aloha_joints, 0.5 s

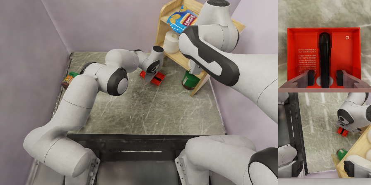R joints 3 -31 6 -139 2 107 -30, 379 -246 413, -2 -2 -100, 99 -14 -2, 77. L joints -25 62 -14 -73 16 133 127, 601 -122 15, 0 0 -100, -82 57 0, 35. Camera -102 18 952, 51 -3 -86, -1 -100 3
[-0.444, 1.078, -0.236, -1.279, 0.285, 2.329, 2.211, 0.44, 0.048, -0.540, 0.098, -2.426, 0.037, 1.868, -0.527, 0.99]

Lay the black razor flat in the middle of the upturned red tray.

[-0.444, 1.078, -0.233, -1.276, 0.281, 2.323, 2.213, 0.25, 0.048, -0.540, 0.098, -2.426, 0.037, 1.868, -0.527, 1.00]
